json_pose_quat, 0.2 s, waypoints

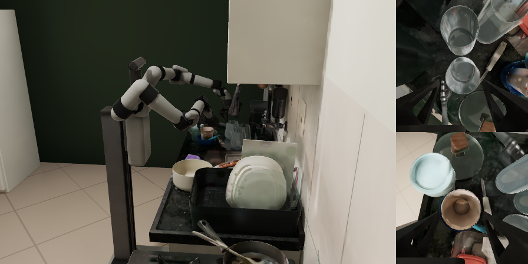R 330 320 111, -10 52 -85, 98 17 -1, 89. L 477 466 128, 25 -23 -94, -70 -72 -1, 89. Camera 499 -1749 847, -10 93 -34, 99 11 0
{"right": {"position": [0.330, 0.320, 0.111], "rotation": [0.214, -0.619, -0.736, -0.172], "gripper": 0.089}, "left": {"position": [0.477, 0.466, 0.128], "rotation": [0.060, 0.913, -0.371, 0.162], "gripper": 0.089}}

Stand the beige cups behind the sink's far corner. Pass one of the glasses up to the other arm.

{"right": {"position": [0.328, 0.333, 0.094], "rotation": [0.214, -0.615, -0.738, -0.178]}, "left": {"position": [0.480, 0.457, 0.101], "rotation": [0.064, 0.912, -0.373, 0.156]}}
